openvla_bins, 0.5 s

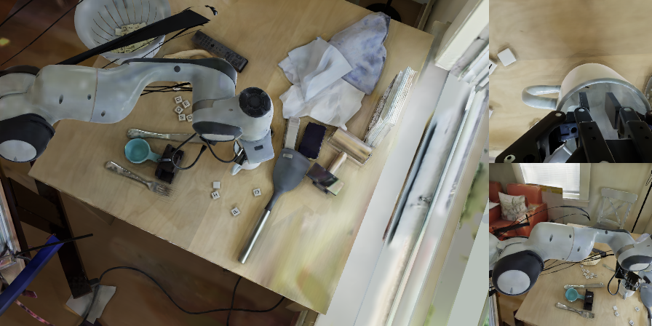R 9 -33 1395, -3 28 96, 46 -85 26, 25. Camera 1395, 1 -29 -96

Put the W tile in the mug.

127 128 125 128 128 128 73
